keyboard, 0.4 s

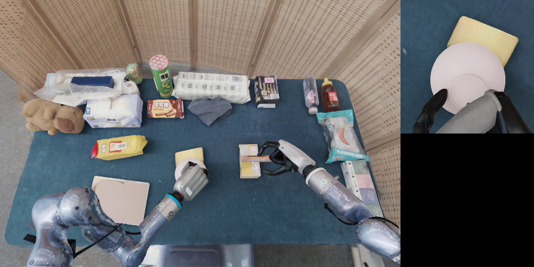R 196 647 160, -88 46 -15, -14 7 99, 42, tips -26 96 115, -48 134 134, -43 84 83, -61 79 77, -73 80 61. L -28 773 146, -3 97 25, 84 -11 53, 54, tips 17 91 124, 34 139 142, 29 76 82, 46 81 73, 59 83 56. Camera 860, 1 93 37, 100 -1 0

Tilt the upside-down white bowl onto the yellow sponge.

R> z7 L> d1 f9 w1 x48
